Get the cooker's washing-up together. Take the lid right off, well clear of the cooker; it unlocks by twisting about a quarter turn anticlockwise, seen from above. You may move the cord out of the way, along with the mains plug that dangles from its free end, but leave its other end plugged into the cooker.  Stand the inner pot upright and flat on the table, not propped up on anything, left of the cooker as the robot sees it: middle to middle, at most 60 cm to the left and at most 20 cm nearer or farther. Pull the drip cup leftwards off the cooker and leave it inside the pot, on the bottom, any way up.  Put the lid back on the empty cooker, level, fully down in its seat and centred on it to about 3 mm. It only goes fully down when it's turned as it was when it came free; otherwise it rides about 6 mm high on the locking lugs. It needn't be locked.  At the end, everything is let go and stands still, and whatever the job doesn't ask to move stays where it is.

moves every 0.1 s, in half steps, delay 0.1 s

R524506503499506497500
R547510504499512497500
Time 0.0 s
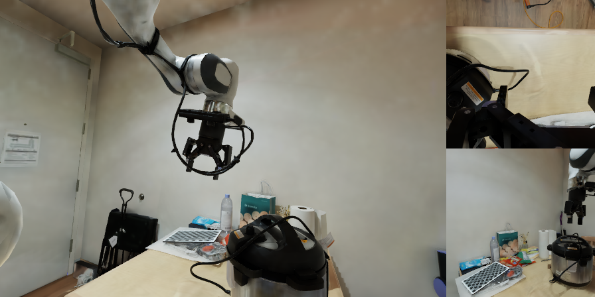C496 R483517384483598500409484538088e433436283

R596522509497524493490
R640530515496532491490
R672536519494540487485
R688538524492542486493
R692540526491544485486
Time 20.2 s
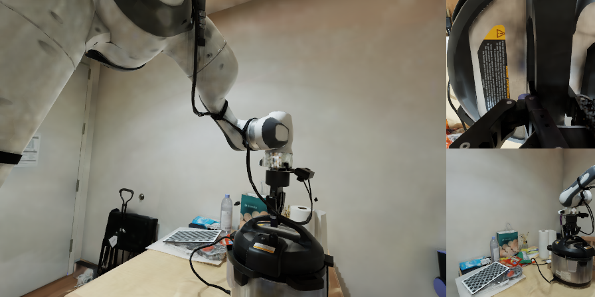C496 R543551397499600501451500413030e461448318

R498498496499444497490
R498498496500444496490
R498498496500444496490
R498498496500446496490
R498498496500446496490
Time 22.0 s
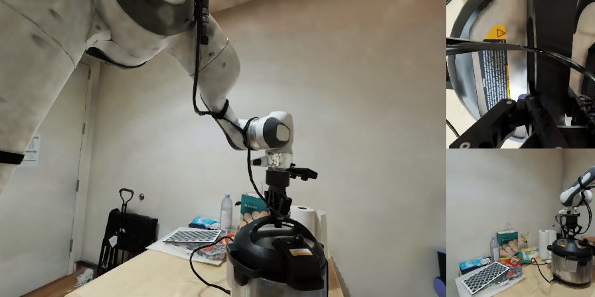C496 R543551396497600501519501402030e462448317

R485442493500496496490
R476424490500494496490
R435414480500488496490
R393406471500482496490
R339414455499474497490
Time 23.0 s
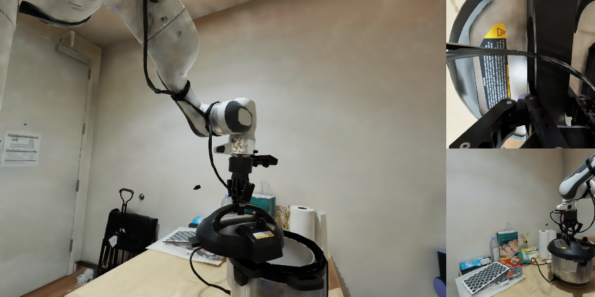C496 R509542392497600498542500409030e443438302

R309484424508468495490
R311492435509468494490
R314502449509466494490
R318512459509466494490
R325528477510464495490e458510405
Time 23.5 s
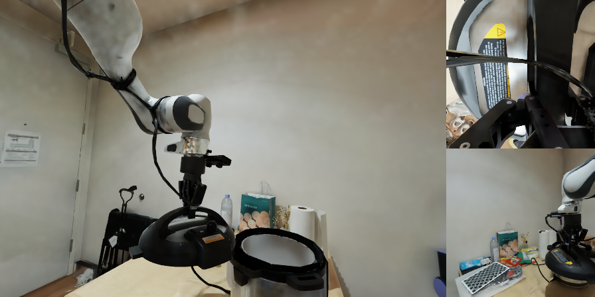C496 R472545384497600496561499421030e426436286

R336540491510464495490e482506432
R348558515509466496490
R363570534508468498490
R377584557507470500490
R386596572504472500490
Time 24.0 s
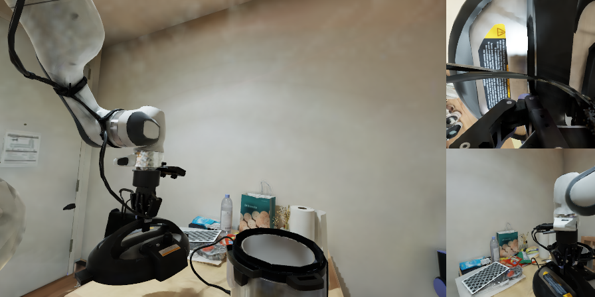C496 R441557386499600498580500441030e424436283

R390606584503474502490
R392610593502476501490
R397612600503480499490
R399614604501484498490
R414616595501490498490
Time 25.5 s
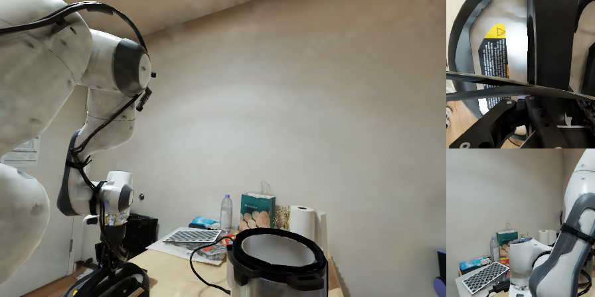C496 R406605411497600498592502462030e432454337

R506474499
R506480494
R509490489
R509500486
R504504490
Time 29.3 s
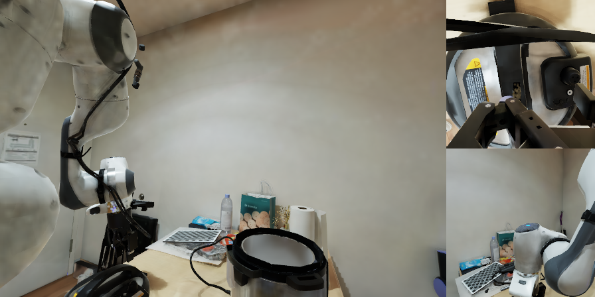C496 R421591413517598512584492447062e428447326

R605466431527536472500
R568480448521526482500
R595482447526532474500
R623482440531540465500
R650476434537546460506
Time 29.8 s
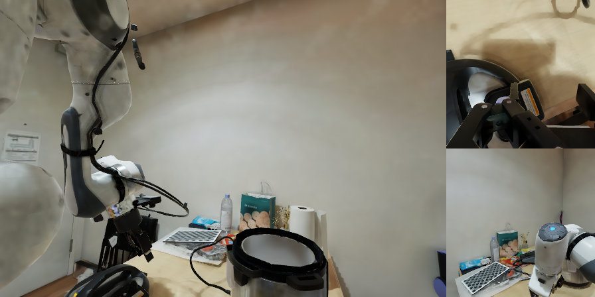C496 R443586406540589522568486428067e430442317

R662474430538548458506
R664470428537548460507
R662468427537546460500
R657470427535542463500
R656474426532540468500
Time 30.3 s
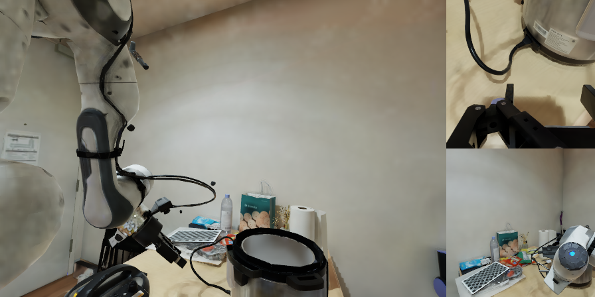C496 R476581396572565524539491409075e432441316

R627482434525532476500
R600492443516524482500
R554500459508514491500
R524508470502508497500
R506510475
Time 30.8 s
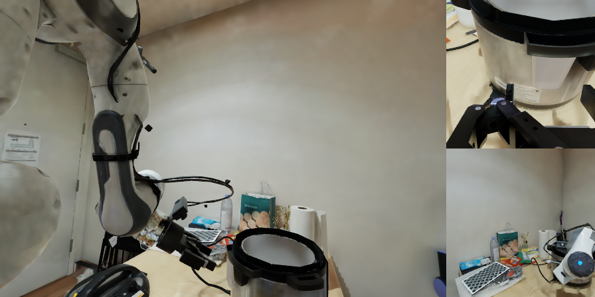C496 R497576389584550520522500403075e435442317

R499510478
R499510478
R499510478
R498510480
R498508485
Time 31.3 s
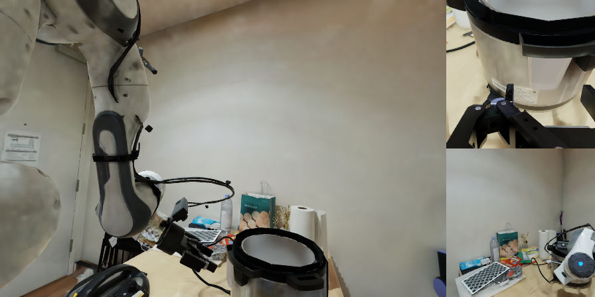C496 R498577388585550519521500402075e435442317

R496504491
R498500496
hold
hold
hold
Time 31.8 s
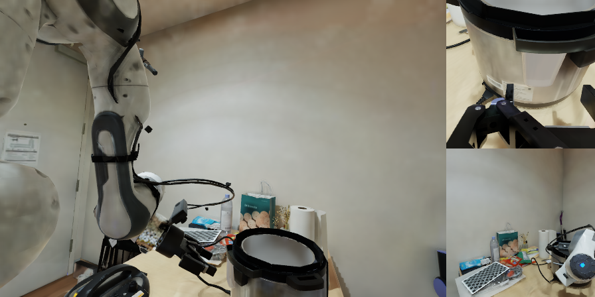C496 R498578386585550518521500402075e435442317

R518508505
R538520507
R555532514
R566542518
R563548523
R558552525
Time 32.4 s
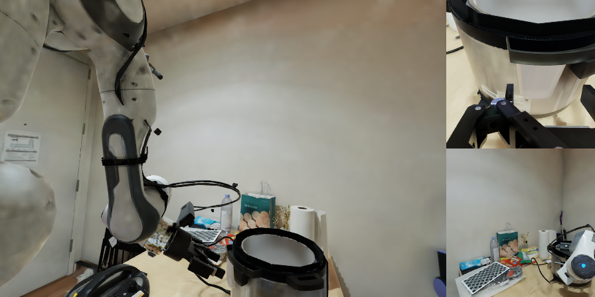C496 R505580386586548518521500402075e437444320

R537542523
R520532520498498506500
R510522518501498506500
R508516514
R505512510501498506460
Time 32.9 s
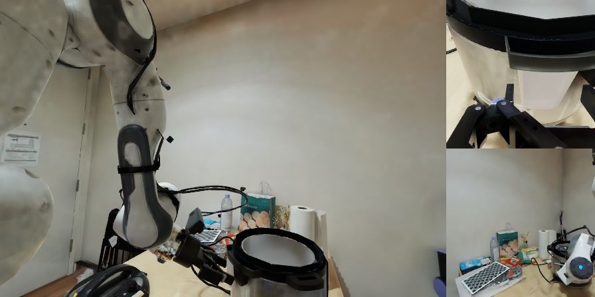C496 R510584388586548518521500402075e439447326

R505512510498498506460
R504510509500500504460
R503508507499500502460
R502506501497500501460
R502506501497500501460
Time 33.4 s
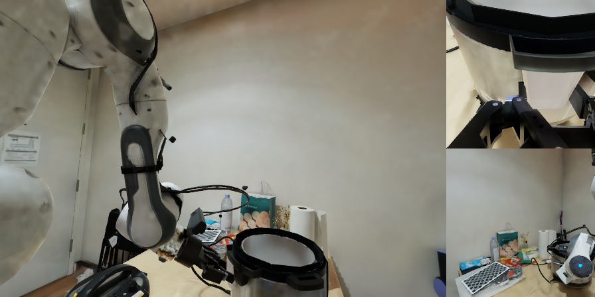C496 R511585389585550519521501402052e439447327

R502506501497500501460
R502506501
R502506501
R502506501
R502506501
R487506499
R470506495
R453506492
R436506488
R427488485495500511490
R418470484494500520490
R432430483489498543490
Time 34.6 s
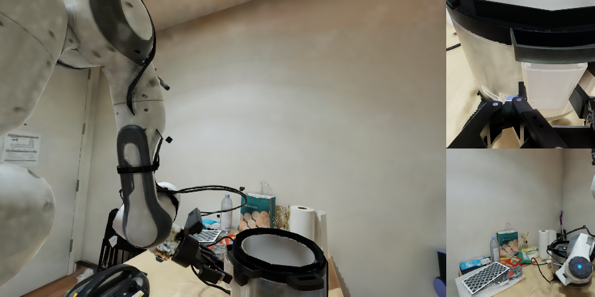C496 R507585389584552518521501402051e439446325

R460390482486500555490
R482390479490500546490
R501386477492498547490
R497416472493498538490
R494426475489498543490
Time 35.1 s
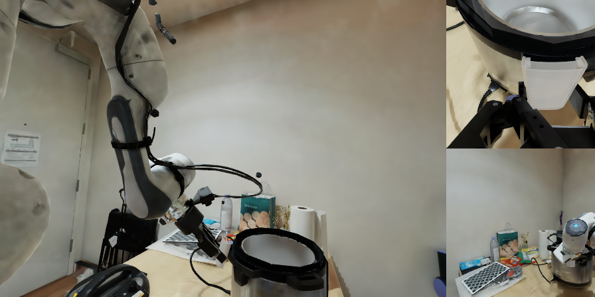C496 R503571390566574514520501402051e439439307

R491440480492496540490
R507442485491496544490
R513450491493494541490
R532446499490496546490
R524456503492494540490
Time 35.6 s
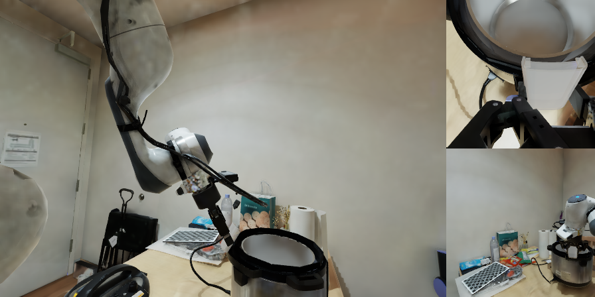C496 R508560388545589509518501402051e440437296

R547462508487494546490
R532476509489494540490
R561478520486492553490
R585494530483492553490
R611506542485492554490
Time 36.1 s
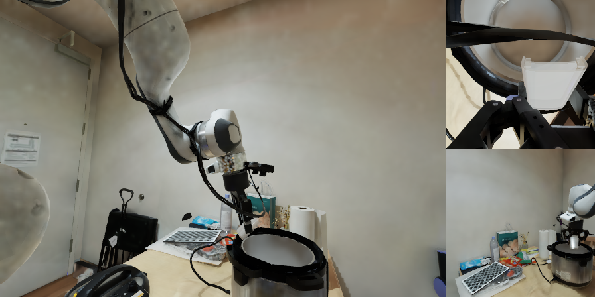C496 R521552388521598507517503402051e443438299

R602524548487492539490
R581542548490490527490
R533544542491490518490
R498532534495492516490
R473514528498492515490
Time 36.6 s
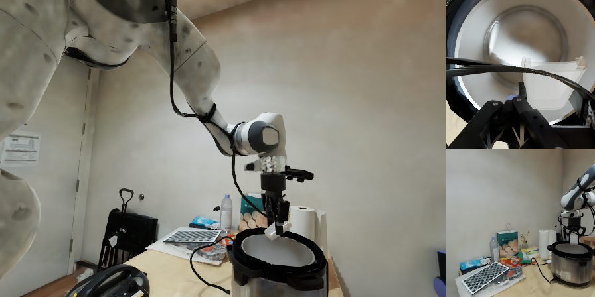C496 R542555391506600501517500402051e450446320

R466500521500494514490
R462494516502494515490
R460496515502494515490
R465498511501494513490
R475500506501496510490
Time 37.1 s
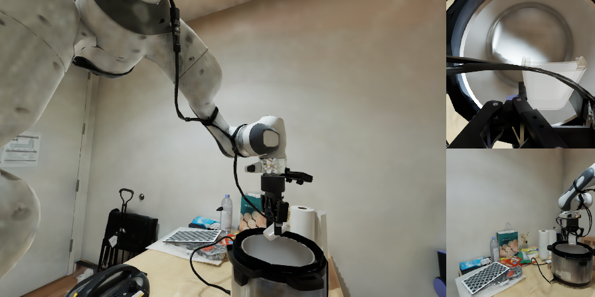C496 R540555394503600500519500402051e451447323

R486502500
R495500497
hold
hold
hold
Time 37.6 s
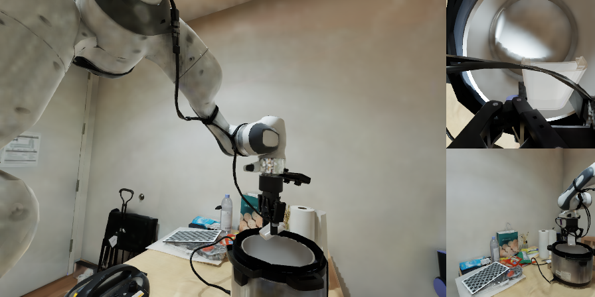C496 R538556394499600500521501402051e452448323

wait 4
R500516500
R500532500
R500574500
R504612498
R508654498
R513680499500500493490e545554559
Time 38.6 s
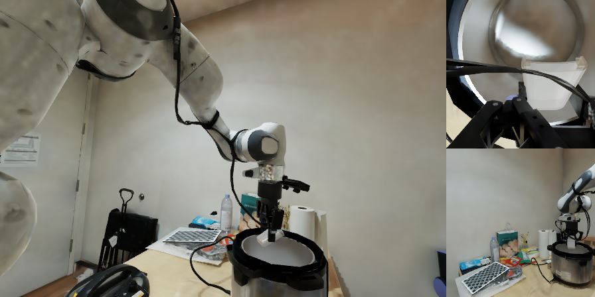C496 R536563395497600501520502402051e453450326

R514684500500500493490e555562559
R514678500500500493490
R515642498
R516610501
R514580504e541536514
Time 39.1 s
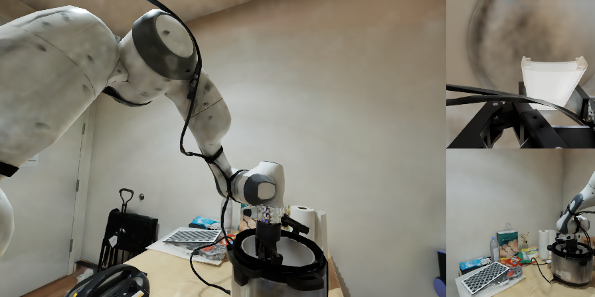C496 R536593394497600500520500402051e461459335

R515560507503498495490e542528505
R517538506
R521522501500500493490
R521514501498500492514
R515512502498498492513
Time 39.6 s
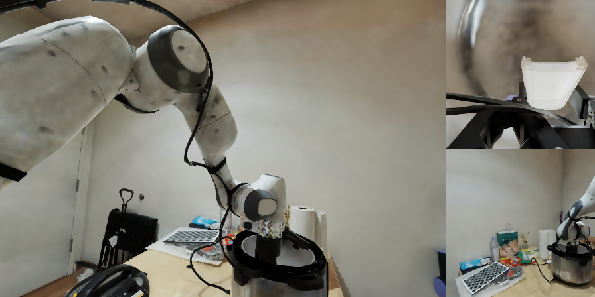C496 R536602394496600502520503402051e466463336

R513514501498498492512
R514514500498498492507
R513514499497500493500
R508512498
R506506499
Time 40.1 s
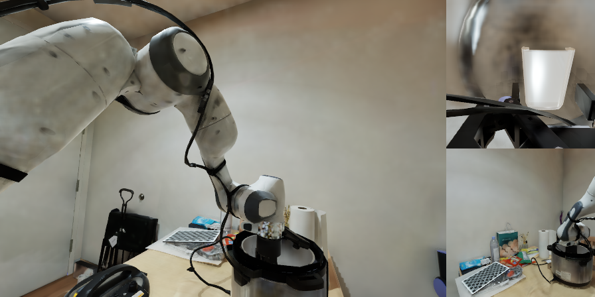C496 R537603394499600501521501402064e466463336

hold
hold
hold
hold
hold
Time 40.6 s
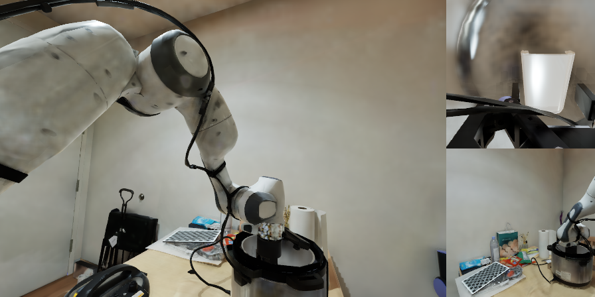C496 R538603394500600501521501402064e467464336

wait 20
R498472499
R500444500
R502392501500502500489
R502348501503504499489e470428431
R501316498506508499481e462418414
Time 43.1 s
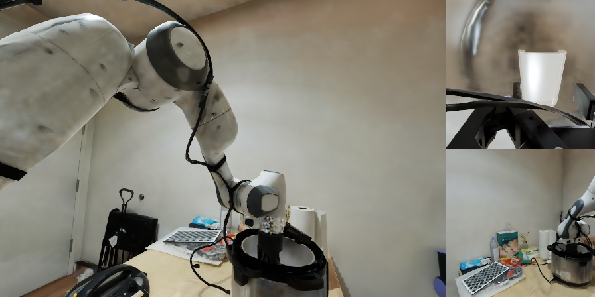C496 R539596394499600500520500402057e465461333

R497302493507512500490
R496310476512522500479
R493326462513532501488
R491378435516538501486
R488424410518540502500
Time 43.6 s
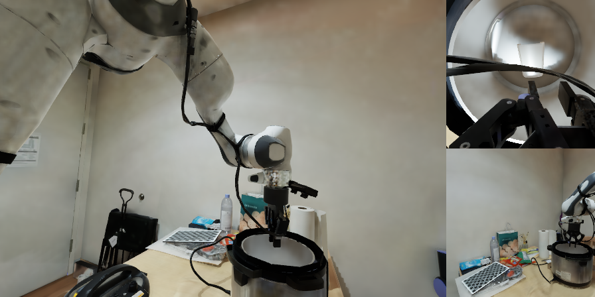C496 R542558391501600507505507400030e457447317

R483488395516538501500
R481534396518536502500
R482564432516526501500
R483576463513518499500
R488554493511510498500
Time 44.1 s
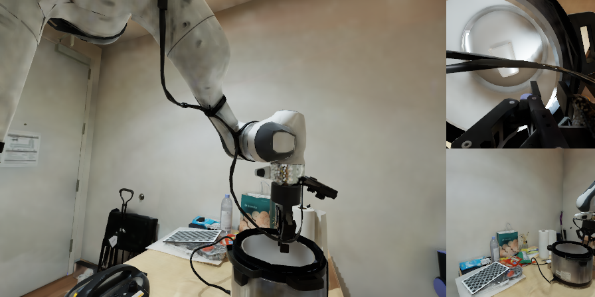C496 R541560373501599511487511402026e453441306

R495530508509504496500
R501512517509502496500
R504506519509502496500
R504506519509502496500
R504506517508500495500
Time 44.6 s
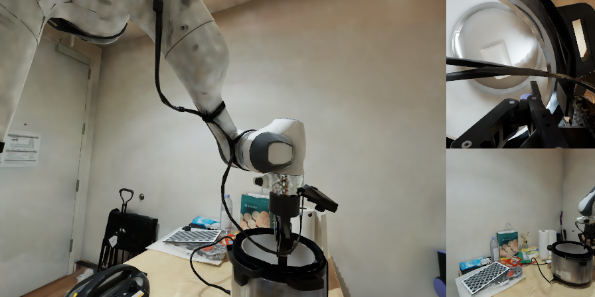C496 R540564371501599513483513402026e453441306

R503508514505498496500
R501506510
R500504507
R502502504
hold
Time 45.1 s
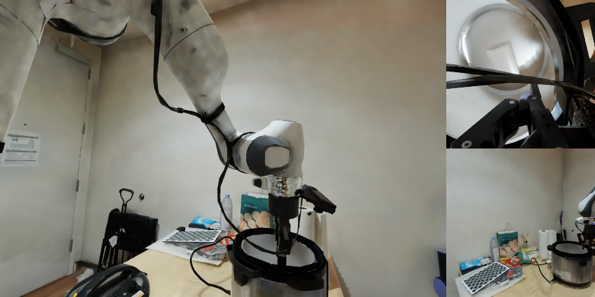C496 R540565373503599515484516403026e453441306

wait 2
R500502488
R498504477
R496506476
R498506477
R498506485
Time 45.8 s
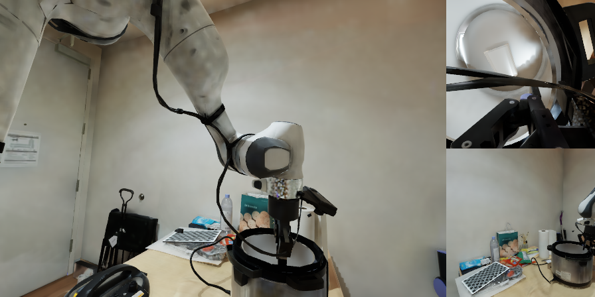C496 R540566372503599515484516402026e453441307

R498510485
R497516486
R497522486
R498528489
R498532489
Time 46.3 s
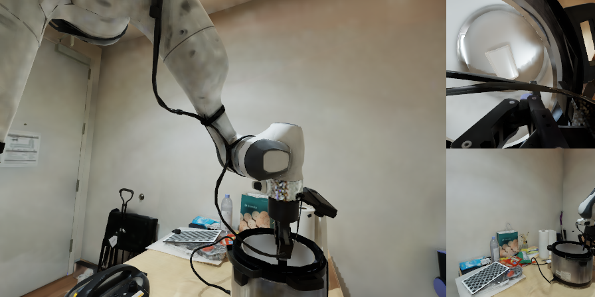C496 R540567372504599516484517403026e453441307

R498534489
R498534489
R498530489498500503494
R498528489501500503494
R499524487502502501489
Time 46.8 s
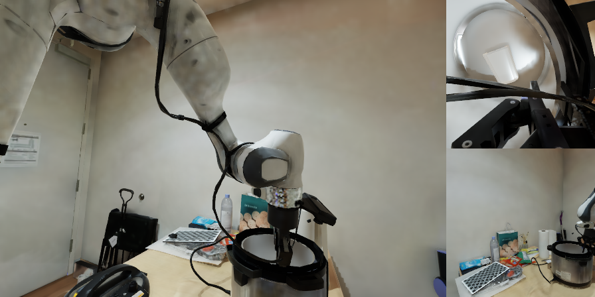C496 R540572372503599516484517403020e455442309

R500518488504502500494
R500516488502500501495
R498516492
R499516490500500500486
R499516490500500500486
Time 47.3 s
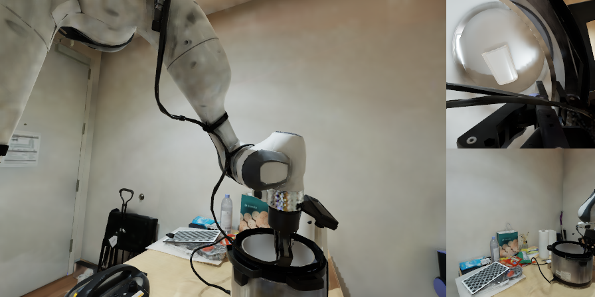C496 R540572372503598518484519403012e455443309

R500516493500500500489
R499514497498500499493
R499514497498500499493
R499514497498500499493
R499514497
R499514497
R499514497
R499514497
R499514497
R499514497
R499514497
R499514497
R499514497
R499514497
R499514497
R499514497
R499488494503500499493
R498464492508500498493
R498442492508500498493
R498422492508500498493
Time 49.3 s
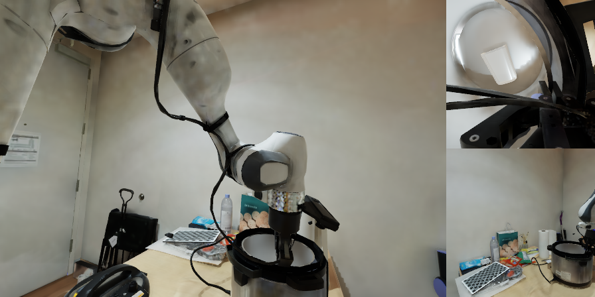C496 R540572372503598519484519403007e454442308

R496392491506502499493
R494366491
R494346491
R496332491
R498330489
